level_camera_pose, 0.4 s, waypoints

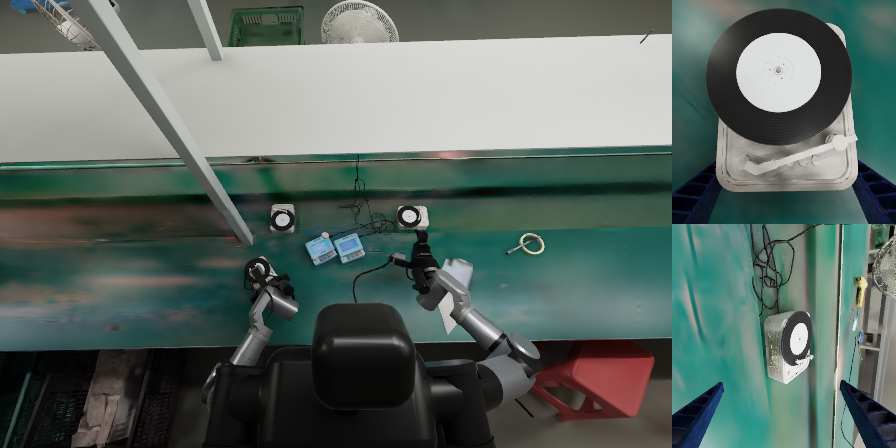R 282 1135 455, -10 62 78, 4 -78 62, 102. L -294 1233 318, -35 82 46, 80 0 60, 97. Camera 1254, -2 90 43, 100 2 0
R570784364490562578504422562102 L426808330465582546580500560097

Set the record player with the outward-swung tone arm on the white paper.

R570784364490562578504422562103 L426803330465581546580500560056
